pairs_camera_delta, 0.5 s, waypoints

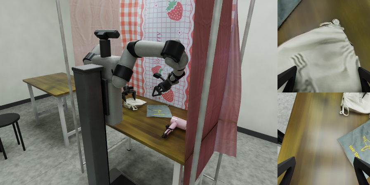R 125 4 1163, -57 55 61, 56 -28 78, 90. L -78 72 1530, 32 92 -24, -87 18 -45, 89. Camera 651, 0 -94 -34

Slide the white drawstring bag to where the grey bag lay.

R: position x=+0 y=+0 z=+0 rotation rx=+0.1 ry=-0.1 rz=+0.0 grip=-1 | L: position x=-3 y=+3 z=+7 rotation rx=-0.4 ry=-0.8 rz=+0.8 grip=+1
